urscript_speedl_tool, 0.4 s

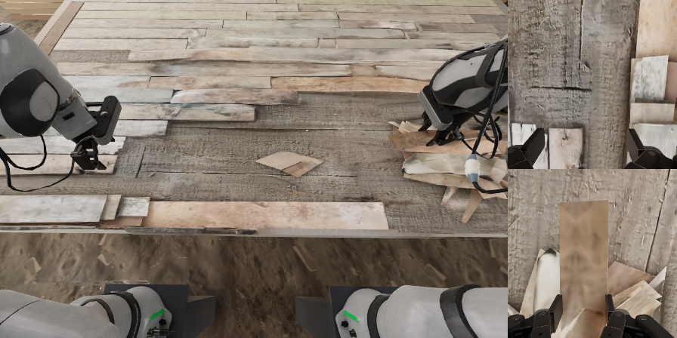R 544 590 420, 5 100 2, -13 -2 99, 50. L -412 564 334, -2 100 -3, 3 -3 -100, 90. Camera 706, 0 89 46, 100 0 0

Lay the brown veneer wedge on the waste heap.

speedl(in_tool([-0.079, 0.001, 0.119, 0.01, 0.00, 0.00]), a=5) # right
rq_move(141) # right
speedl(in_tool([0.000, 0.000, 0.000, 0.00, 0.00, 0.00]), a=5) # left
rq_move(0) # left
